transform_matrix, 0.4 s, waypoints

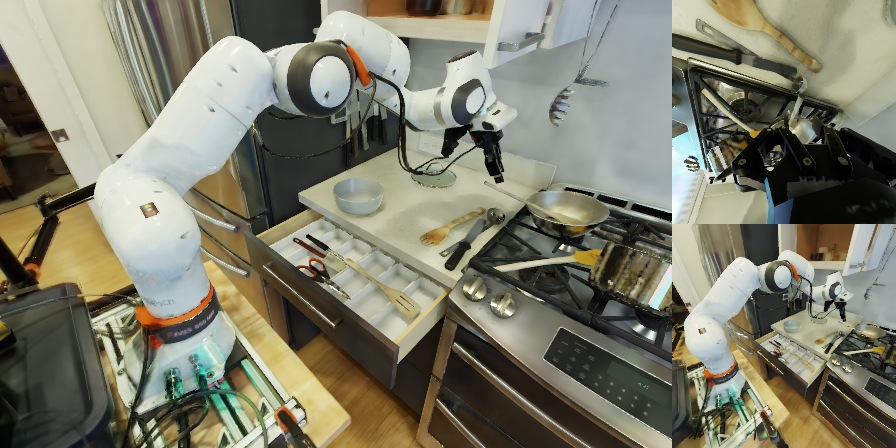R 839 -171 194, 34 -31 -89, 86 47 17, 46. Camera -47 -517 627, 52 63 -58, 76 -65 -3
matrix: -0.366 0.865 0.343 0.839 0.824 0.473 -0.312 -0.171 -0.432 0.169 -0.886 0.194; gripper: 0.046

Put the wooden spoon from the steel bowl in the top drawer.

matrix: -0.284 0.884 0.371 0.865 0.864 0.404 -0.301 -0.198 -0.416 0.236 -0.878 0.130; gripper: 0.047
